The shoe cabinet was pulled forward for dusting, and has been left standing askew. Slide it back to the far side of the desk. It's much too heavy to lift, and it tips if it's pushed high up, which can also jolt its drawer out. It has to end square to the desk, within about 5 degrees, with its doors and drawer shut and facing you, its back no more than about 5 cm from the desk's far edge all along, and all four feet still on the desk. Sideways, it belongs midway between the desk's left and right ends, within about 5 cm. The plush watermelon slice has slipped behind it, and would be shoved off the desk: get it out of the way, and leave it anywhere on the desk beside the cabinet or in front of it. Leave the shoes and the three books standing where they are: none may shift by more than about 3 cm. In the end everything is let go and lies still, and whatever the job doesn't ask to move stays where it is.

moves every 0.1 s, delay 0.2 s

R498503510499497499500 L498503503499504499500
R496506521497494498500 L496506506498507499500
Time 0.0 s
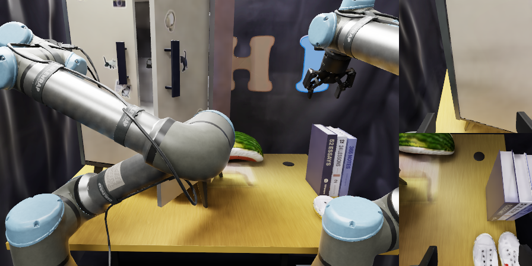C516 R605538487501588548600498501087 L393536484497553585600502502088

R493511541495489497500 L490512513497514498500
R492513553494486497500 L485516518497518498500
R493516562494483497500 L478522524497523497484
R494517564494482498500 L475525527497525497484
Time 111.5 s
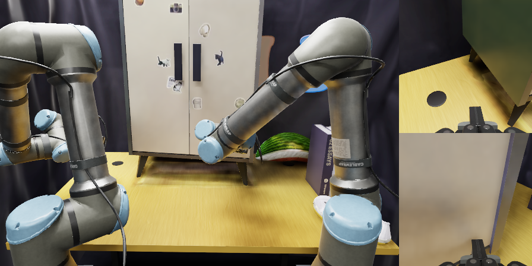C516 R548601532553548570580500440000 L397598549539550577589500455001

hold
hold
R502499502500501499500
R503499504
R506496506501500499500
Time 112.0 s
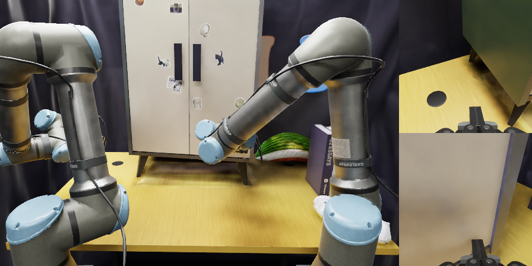C516 R547602532553548570580500440000 L397598549539550577589500455001

R509494506
R516488510501498500500
R500500500500500500500
R500500500
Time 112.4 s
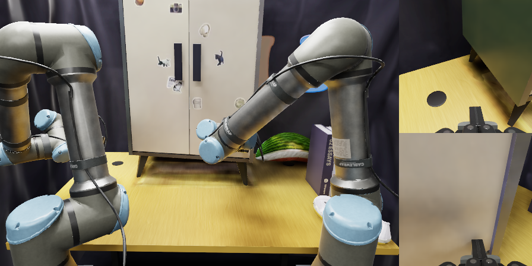C516 R549601533553547571580499441000 L397598549539550577589500455001

R488507493
R492504497
R497502499
hold
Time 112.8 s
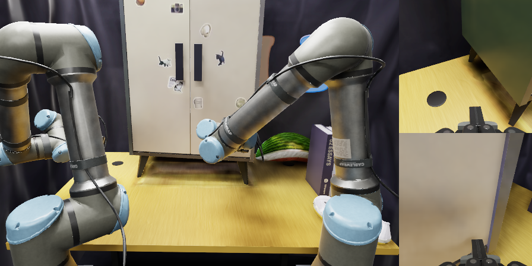C516 R548601532553547571580499441000 L397598549539550577589500455001

hold
R499503503
R497505505501500501500
R501502507
R506496507501498500500
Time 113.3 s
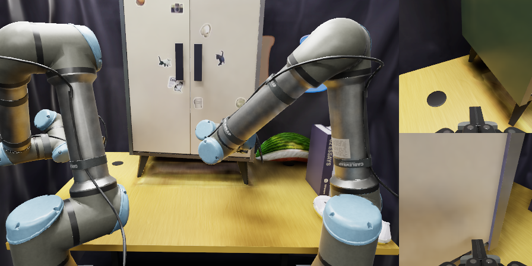C516 R548602533553547571580499441000 L397598549539550577589500455001

R511492507
R511492506
R516488510500498500500
R500500500500500500500
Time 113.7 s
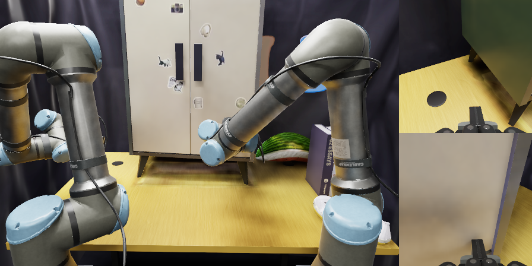C516 R549601535551547572582500442000 L397598549539550577589500455001

R500500500
R488507493
R491505496
R497502498
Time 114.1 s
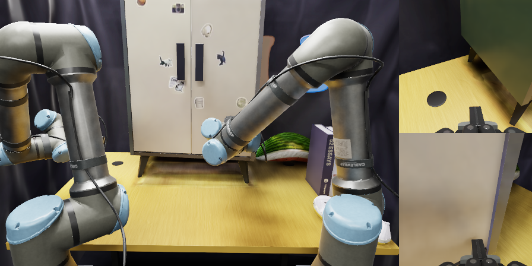C516 R549601535551547572582500442000 L397598549539550577589500455001

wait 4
R500502503
R501505506500499500500
R504502508
R508497508500498500500
